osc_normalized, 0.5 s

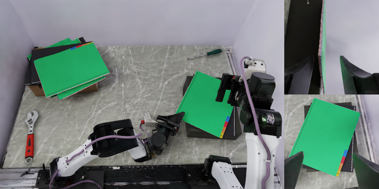R 229 -343 312, 84 -13 -53, -16 -99 -1, 87. L 240 -194 91, 89 -46 2, 0 4 100, 46. Camera -186 5 971, 52 -3 -85, -2 -100 2

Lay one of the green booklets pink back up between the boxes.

[0.000, 0.000, 0.000, 0.000, 0.000, 0.000, -1.00, 0.016, -0.025, -0.002, 0.005, 0.002, -0.015, 1.00]
